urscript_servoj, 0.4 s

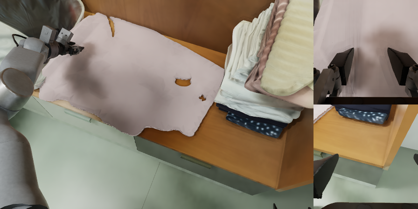R joints -118 71 73 137 25 -30 -33, 307 -336 195, 80 20 -56, 27 -96 3, 98. L joints 167 44 -69 -24 -117 0 30, 684 634 49, 71 -3 -71, -11 -99 -7, 50. Camera 117 15 989, 40 16 -90, 37 -93 0
servoj([-2.0665, 1.2400, 1.2676, 2.3907, 0.4329, -0.5165, -0.5715]) # right
rq_move(0) # right
servoj([2.9160, 0.7723, -1.1966, -0.4181, -2.0465, 0.0043, 0.5311]) # left
rq_move(125) # left

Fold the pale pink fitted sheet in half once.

servoj([2.9938, 0.8728, -0.8950, -0.2751, -2.4028, -0.0303, 0.5648]) # left
rq_move(127) # left
